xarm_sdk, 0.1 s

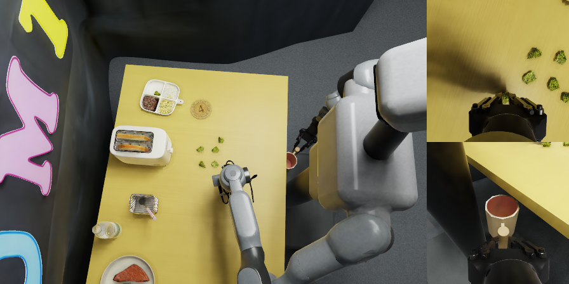R 38 -169 -84, 40 58 -71, 82 -57 0, 22. L 363 -6 13, 9 -19 -98, 32 -92 21, 15. Camera 391 251 1391, 3 -28 -96, -100 -9 0
right.set_servo_cartesian([38.3, -169.1, -83.8, -179.6, -44.9, 55.2])
right.set_gripper_position(211)
left.set_servo_cartesian([362.8, -6.3, 12.6, 168.0, -1.3, 19.4])
left.set_gripper_position(147)

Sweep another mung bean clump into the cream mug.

right.set_servo_cartesian([38.1, -169.3, -84.0, -179.6, -44.9, 55.1])
right.set_gripper_position(0)
left.set_servo_cartesian([331.9, -19.3, 12.6, 167.8, 0.6, 18.9])
left.set_gripper_position(153)
